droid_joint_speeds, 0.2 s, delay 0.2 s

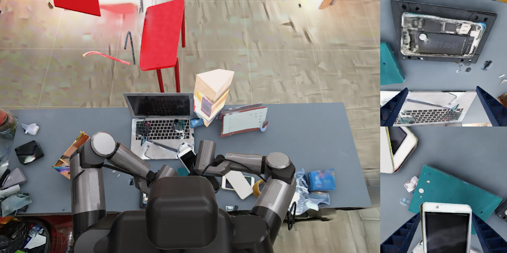R joints -61 -47 77 -106 121 -74 -48, 311 -101 73, 4 2 -100, -58 81 -1, 79. L joints -97 32 -110 -123 -120 -69 -42, 267 87 113, 21 13 -97, -16 98 10, 100. Camera 0 -45 1351, 39 -1 -92, -3 -100 0

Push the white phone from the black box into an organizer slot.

[-0.26, 0.26, 0.13, 0.29, -0.14, 0.10, -1.05, 0.62, -0.15, 0.34, -0.15, -0.21, -0.14, 0.30, 0.94, 0.00]
